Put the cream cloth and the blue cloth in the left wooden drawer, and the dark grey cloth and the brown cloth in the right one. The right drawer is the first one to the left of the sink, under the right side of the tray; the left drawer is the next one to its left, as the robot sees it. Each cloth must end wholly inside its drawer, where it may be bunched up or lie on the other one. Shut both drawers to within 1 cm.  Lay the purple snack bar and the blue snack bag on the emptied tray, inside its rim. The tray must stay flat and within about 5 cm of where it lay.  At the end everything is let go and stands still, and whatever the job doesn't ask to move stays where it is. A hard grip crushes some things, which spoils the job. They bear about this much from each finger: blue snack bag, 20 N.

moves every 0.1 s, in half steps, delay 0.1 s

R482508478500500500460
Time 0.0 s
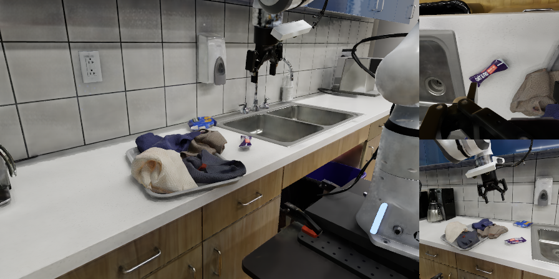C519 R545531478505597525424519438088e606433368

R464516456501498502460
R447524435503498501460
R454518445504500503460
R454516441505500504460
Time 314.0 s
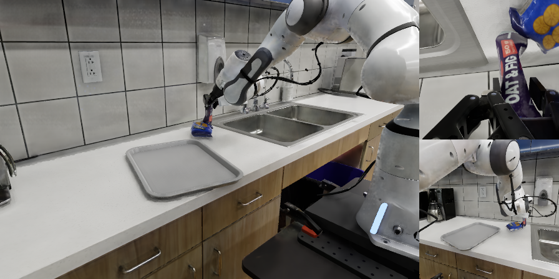C519 R503572576465570562413500450040e578485449

R477420490496496497490
R457442464496496497490
R454472454
R447494440496496497490
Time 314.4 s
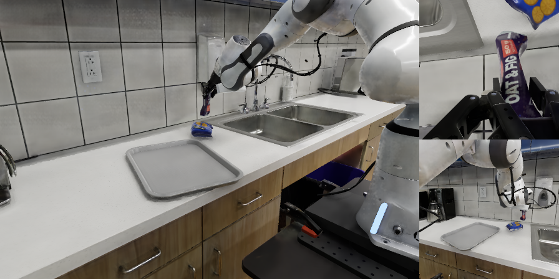C519 R499559575464571561414501448040e580479447

R447504433496498500490
R456506441
R458502441497502499490
R456496440497502499490
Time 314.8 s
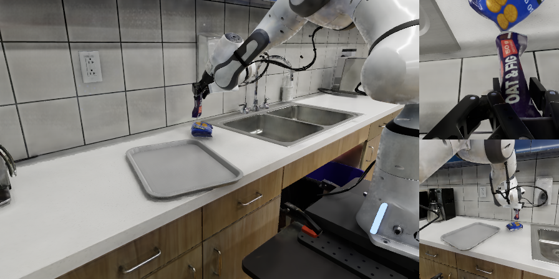C519 R489560565462573557417501444040e577475444

R461494446
R459494442498502501490
R456494440
R461496446498502501490
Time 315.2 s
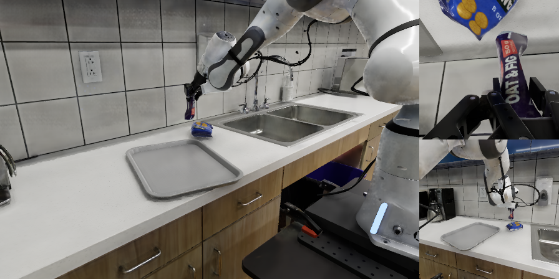C519 R481560556462574555418501442040e573472441

R459504442
R458514441498502501490
R467516454
R481538467
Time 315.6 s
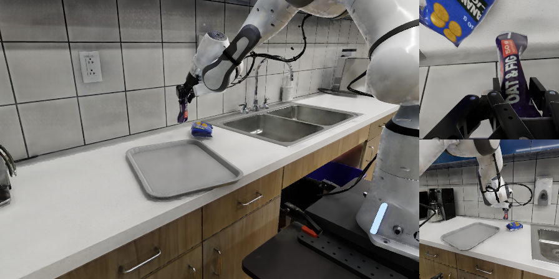C519 R474561548462575553419501441040e569470437

R495558482502504504490
R504566494503504505490
R503566501504504507490
R512548505504504507490
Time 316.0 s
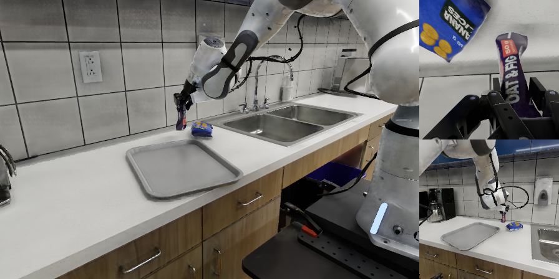C519 R473569542463577553419502441040e565471436

R521526505504504507490
R530508505504504507490
R536498504504504507490
R540494504502502508490
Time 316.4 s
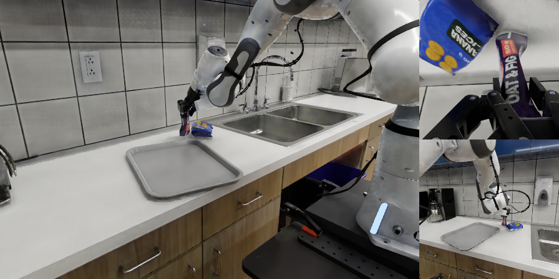C519 R477575543463576553419502441040e564472436

R544492502502502508490
R548490502501502506490
R548490502501502506490
R546490501501502506490
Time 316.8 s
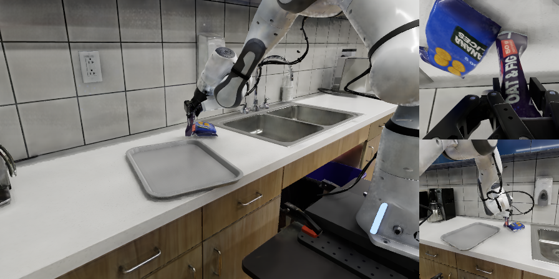C519 R484575544463576554419502442040e567471437

R544488502501500506490
R542490503501500506490
R541490506501500506490
R541490510501498506490
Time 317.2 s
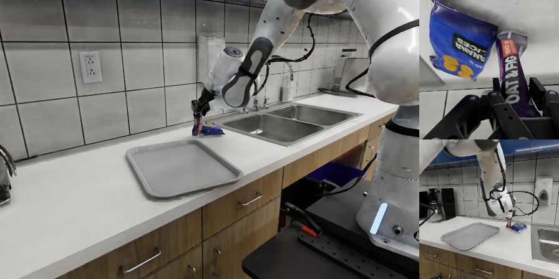C519 R491575545464576554418502443040e570469437

R539490511503498505490
R521472510503498505490e525486501
R502454504503498505490
R480426501
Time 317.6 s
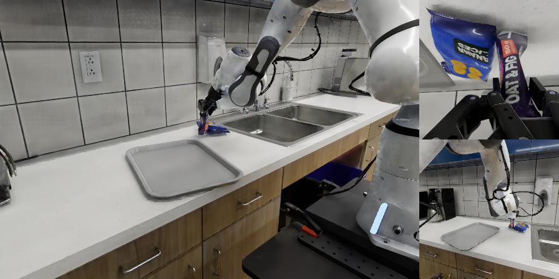C519 R497574547463576554418502442040e575468438

R471408504
R474422533499504503490
R480440562500506504490
R485468564502506504490
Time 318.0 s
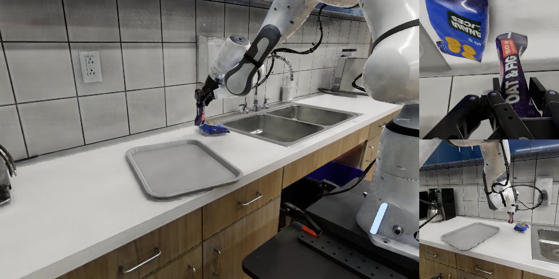C519 R493563548462575554419502441040e578464437

R486490582503508505490
R480506596501508506490
R476512589501506506490
R472512595502506508490
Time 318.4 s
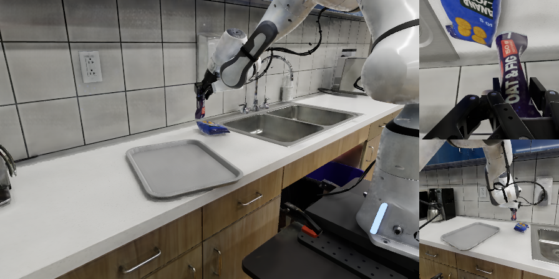C519 R494558555464575556418503444040e579466438

R475512596502506508490
R474510594502506508490
R478510574502504508490
R478510567502504508490
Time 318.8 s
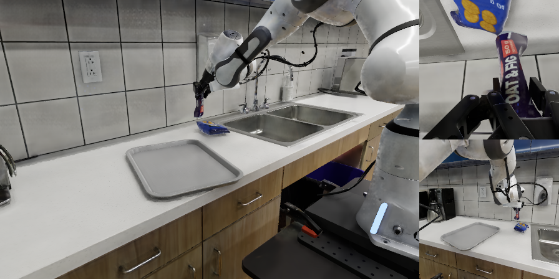C519 R492559566465574557416503445040e578474444

R479510560502504508490
R482508557502504508490
R482508552502504508490
R484508547499504507490
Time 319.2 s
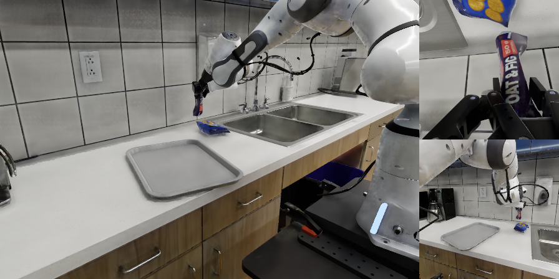C519 R491559572465574558416503446040e577480446

R483510542499504507490
R483510540501502506490
R484510540501502506490
R484510535501502506490
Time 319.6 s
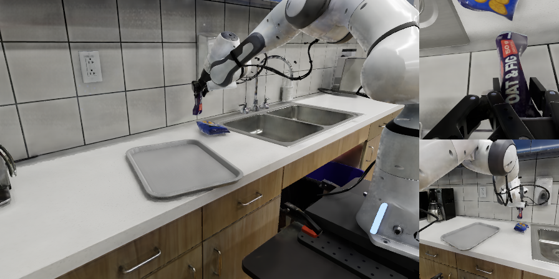C519 R490559576466573558415502447040e576484448

R483510529501502506490
R485510523501502506490
R485510519501502506490
R486510516
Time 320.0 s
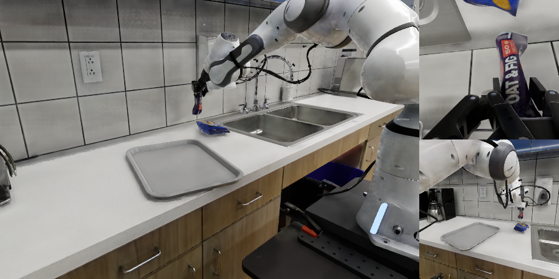C519 R490559578465573559415502447040e576487449

R487508514
R486508512
R488506511
R489504510
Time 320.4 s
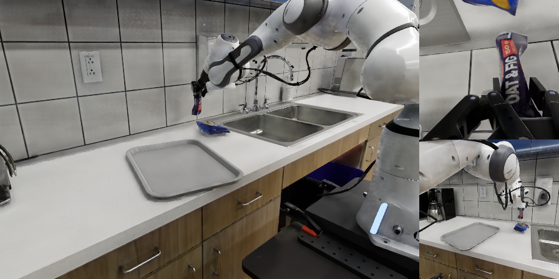C519 R489560579465573559415501448040e575488449

R496500509
R499498507
R502496504
R503496501
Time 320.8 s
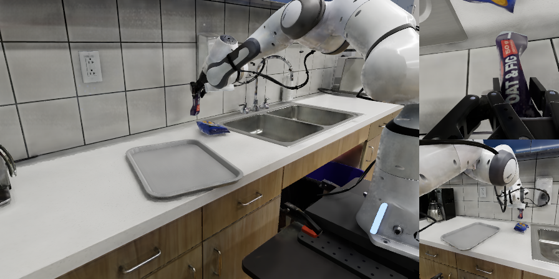C519 R488561580464572559415500448040e574491450

R504498498
R504500498
R503500496
R503500496
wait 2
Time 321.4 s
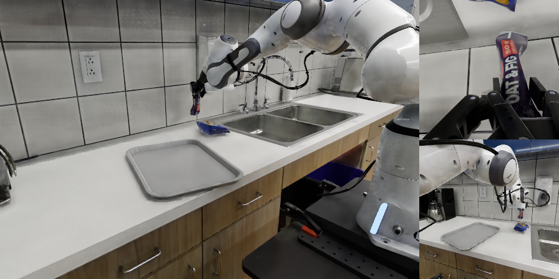C519 R488560580464572559415500448040e574491450

R503498496
R503498496
R501498497
R501498497
R501498497
R503498496
R503498496
R506512508497498499490
R512526519497494499490
R515542528496492497490
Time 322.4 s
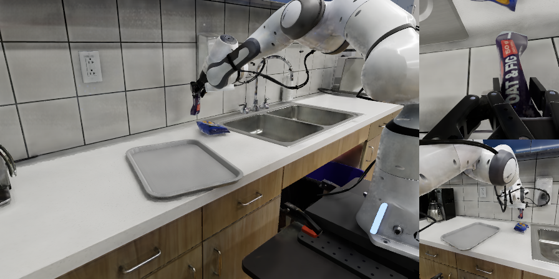C519 R488560581464572559415501447040e574491450

R516556536495490498490
R511562535496490500490
R506562533497490504490
R503558528497492504490
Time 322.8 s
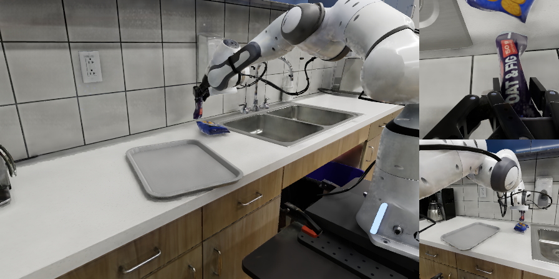C519 R491566582463574557417502444040e575495451

R503554523497494504490
R510536511
R516520501496496502490
R524506490
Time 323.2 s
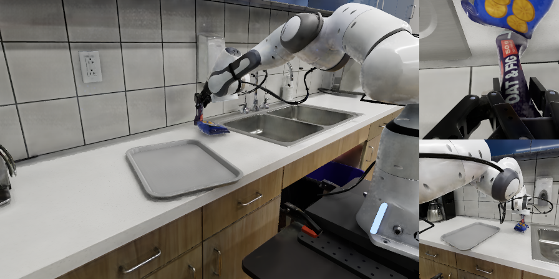C519 R492574583461574555419502441040e576501453

R527500477496494502490
R534498462496494500490
R541496448495492498490
R544494437494492496490
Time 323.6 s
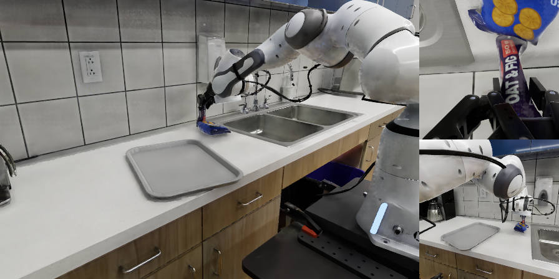C519 R495575581460575553420500440040e579498453

R546492432494492496490
R546492427494492496490
R544492423495494496490
R543492422495494496490
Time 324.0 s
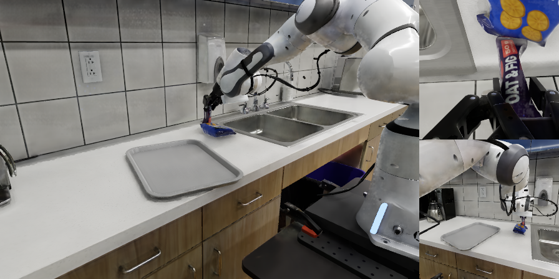C519 R502575574460576551421500438040e585488452

R541490423495494496490
R541490427494496496490
R536488434494498496490
R527486443
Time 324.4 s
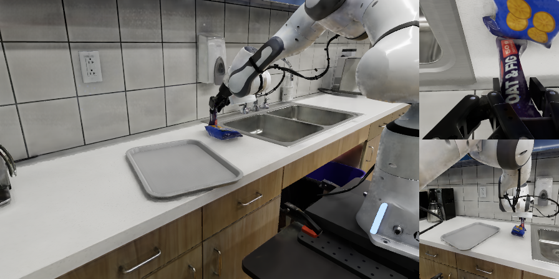C519 R509576565461579548423501437040e590479449

R512486458
R505486466
R501486472498498501490
R502488474
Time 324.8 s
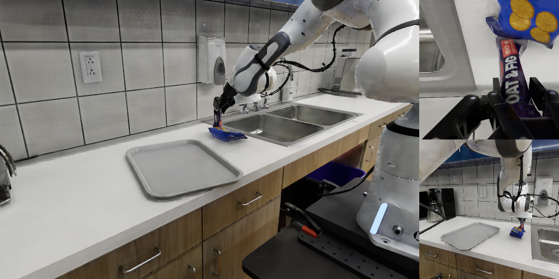C519 R513576559462580547423501436040e593474447

R502486479
R501486479
R501484479
R497484481
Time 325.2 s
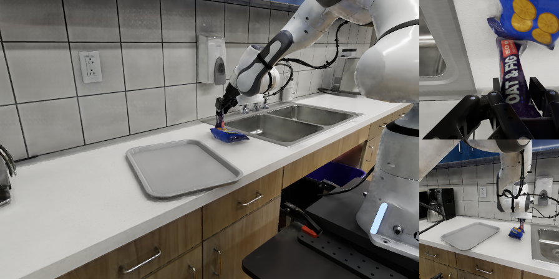C519 R515576556463581546423501436040e594472445

R493484486
R489484492
R487484496
R486484498
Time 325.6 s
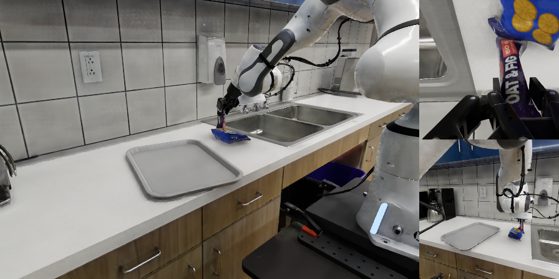C519 R516576555463581546423501436040e595470445

R486486498
R488488499
R494492501
R496496502
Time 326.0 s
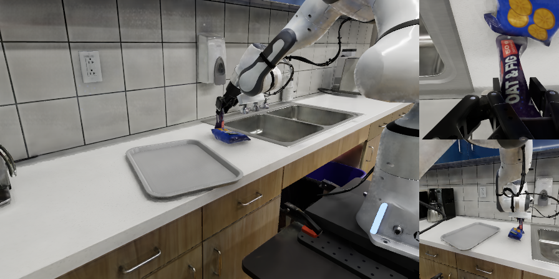C519 R515574554462580546423500436040e595470444

hold
hold
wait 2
R506504486495496494490
R511504469490494489490
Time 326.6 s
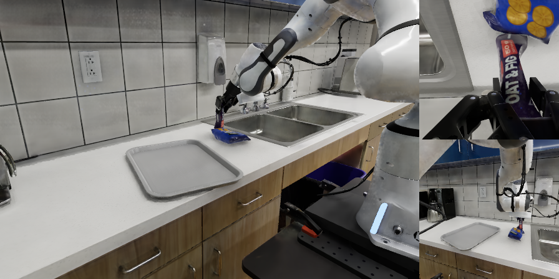C519 R515574554461580546423500436040e596470444

R523504448483490484490
R531502430480488479490
R541500418478484475490
R545498412478484475490
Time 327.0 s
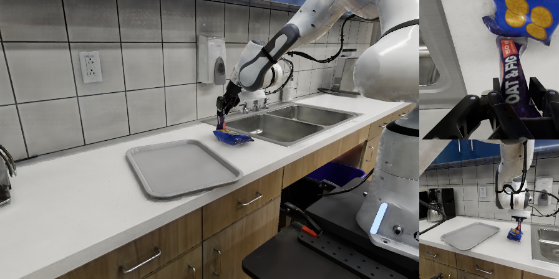C519 R516575548465585539425499434040e599467443

R543498408479482477490
R542500407481480481490
R539500410485480483490
R537500418488482486490
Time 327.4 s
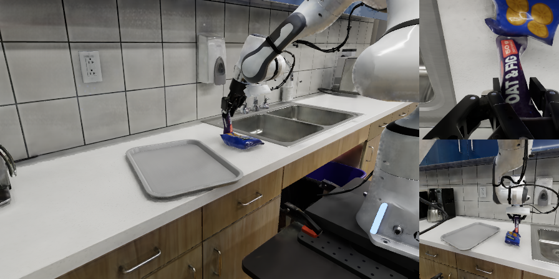C519 R521575537471592528430500428040e602462439

R531500430490484489490
R524498450492488493490
R519496459493488495490
R517494464495490494490
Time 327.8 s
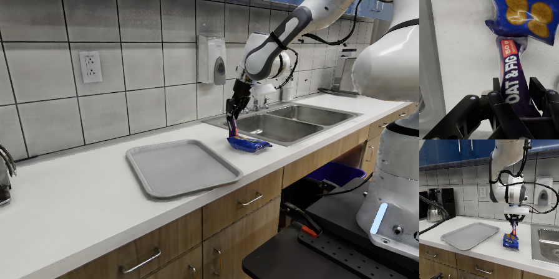C519 R525576528474594523435500424040e604458435

R515494468495490494490
R514494470495492494490
R512492471495492496490
R513492473495492496490
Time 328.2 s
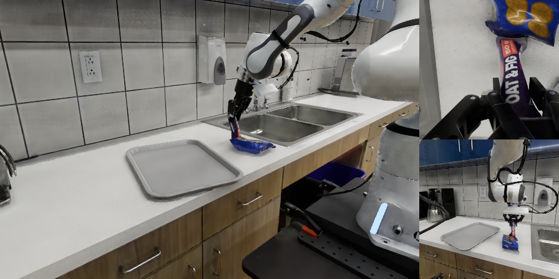C519 R527576524476595521437501422040e605456433

R513492473495492496490
R513492477495492496490
R510492484496494497490
R506492490496494497490
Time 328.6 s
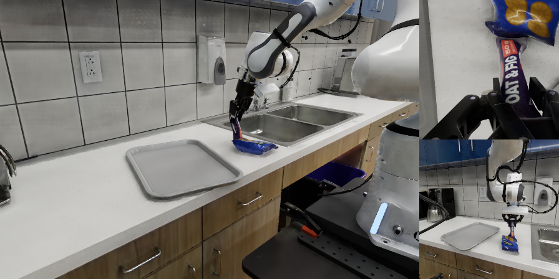C519 R528576522476595519438501421040e606455432

R504492491
R504492494
R504492494
R503492496
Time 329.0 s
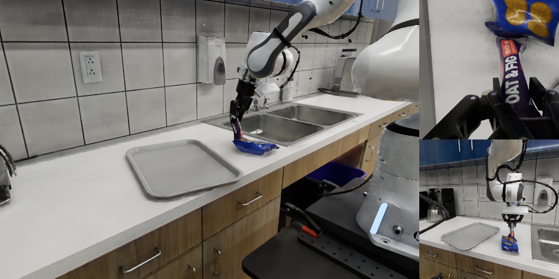C519 R528576521477596518440500420040e606454432

R503494496
R501496497
hold
hold
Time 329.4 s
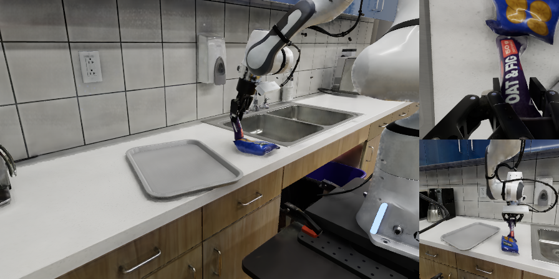C519 R528575520477596517441500420040e605454431

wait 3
R511502490
R523502479497498499490
R538502465498496496490
R548500457497494495490
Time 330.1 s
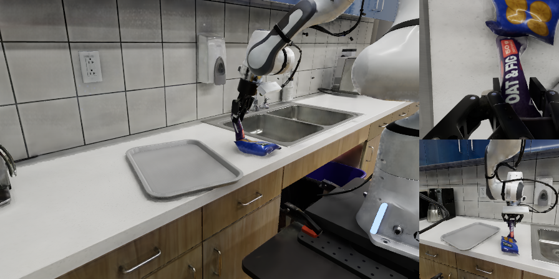C519 R530576519477596516441499419040e606453430

R536498466498496496490
R533496467500496496490
R529496469500496496490
R522494477
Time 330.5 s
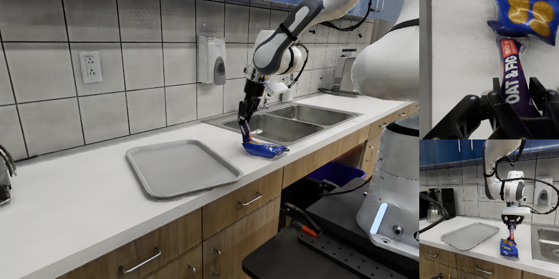C519 R536576513479597514443499418040e608450426

R519494481
R519494484501498497490
R512494489
R512494489
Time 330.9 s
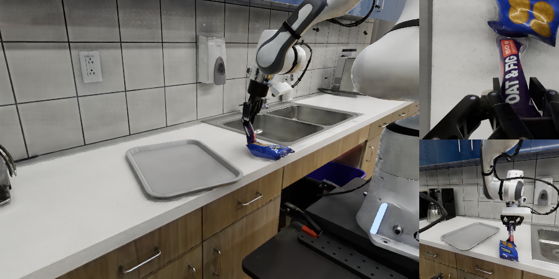C519 R539576510480597512444499417040e609448424

R512494492502498499490
R512494492
R512494492502498499490
R512492492
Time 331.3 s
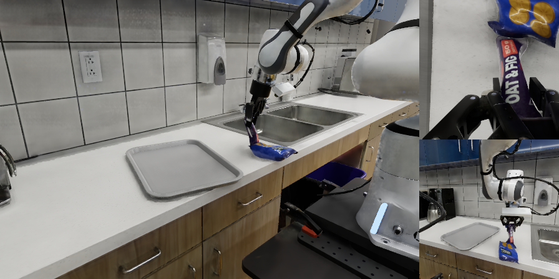C519 R541577508481597512445499417040e609447422

R512492492502498499490
R507492496
R503492501
R499492503
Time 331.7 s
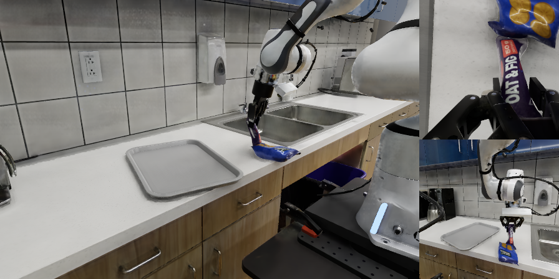C519 R543577506481598511446499416040e610446421

R498492505
R496492506
R498492505
R498494505
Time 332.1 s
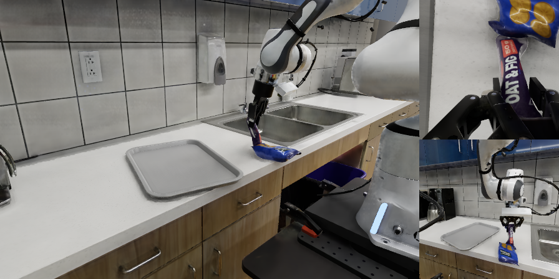C519 R543576506482598511446499416040e610446420

R498496505
R497498504
hold
hold
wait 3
